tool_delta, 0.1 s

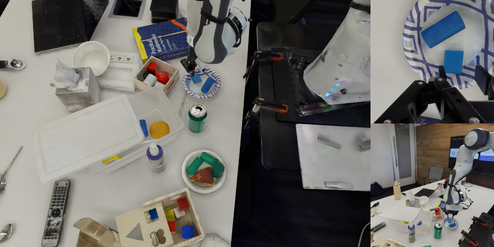R 50 822 647, 1 100 1, -85 1 -53, 43. Camera 894, 0 89 45, 100 0 0

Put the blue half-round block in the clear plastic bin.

R504499504500501504501
